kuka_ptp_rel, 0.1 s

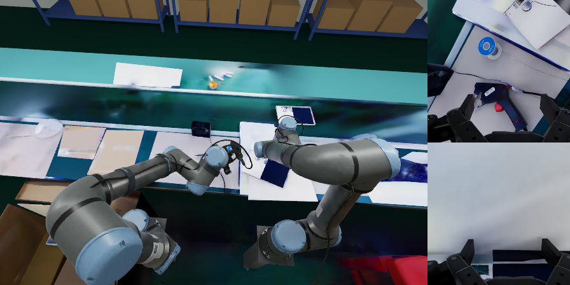R joints -77 -105 -125 -40 90 33, 478 -334 17, 0 0 -100, -36 -93 0, 88. L joints -125 -83 -132 -28 100 28, 338 -36 180, 47 -11 -88, -79 -51 -36, 87. Camera -186 -10 1079, 57 2 -82, 7 -100 2

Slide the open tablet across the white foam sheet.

R: PTP_REL {A1 0.39, A2 0.66, A3 -0.88, A4 0.14, A5 -0.02, A6 0.78}
L: GRIP(87.4)
